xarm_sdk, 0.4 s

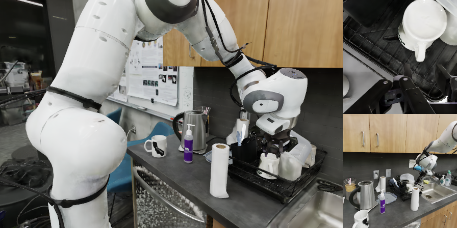R 657 -142 182, 36 21 -91, 50 -87 0, 37. Camera -104 -398 517, 66 71 -24, 73 -68 0
arm.set_servo_cartesian([656.7, -142.4, 182.2, -179.8, -24.4, 29.9])
arm.set_gripper_position(353)

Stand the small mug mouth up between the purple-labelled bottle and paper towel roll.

arm.set_servo_cartesian([665.2, -147.7, 177.5, -180.0, -24.3, 29.5])
arm.set_gripper_position(355)
